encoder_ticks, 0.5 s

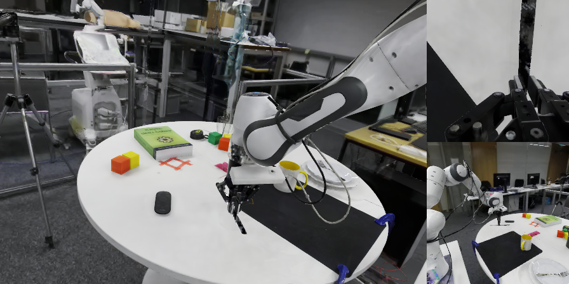R joints 48 41 -24 -101 23 137 39, 587 293 66, 0 0 -100, 46 89 0, 13. Camera 161 846 547, 65 -66 -38, -66 -74 13
2595,2512,1780,896,2314,3610,2495,13

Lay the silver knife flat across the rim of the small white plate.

2597,2492,1773,886,2306,3600,2498,0
